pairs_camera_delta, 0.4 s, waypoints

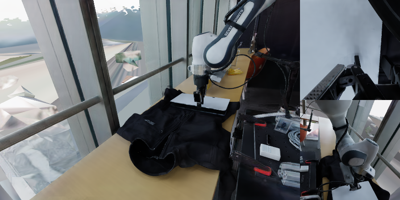R 269 21 783, 12 91 40, -55 40 -74, 40. Camera 418, -9 -91 -41

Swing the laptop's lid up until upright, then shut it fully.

position x=-3 y=+20 z=+13 rotation rx=+0.6 ry=-1.3 rz=+1.5 grip=-1
